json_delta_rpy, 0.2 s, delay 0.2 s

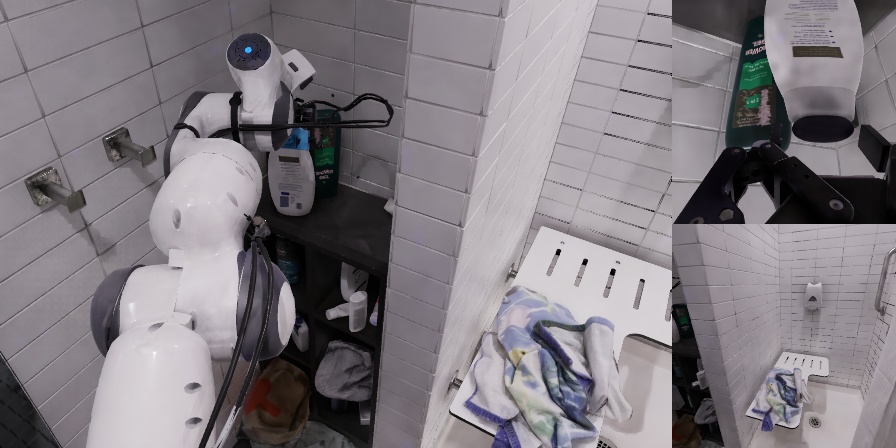R 934 -56 357, 67 -8 -73, 13 99 1, 70. Camera -93 -169 915, 78 1 -63, 1 -100 0

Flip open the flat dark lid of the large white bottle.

{"arm": {"position": {"x": -0.2, "y": -0.1, "z": -0.3}, "grip": 0.75}}
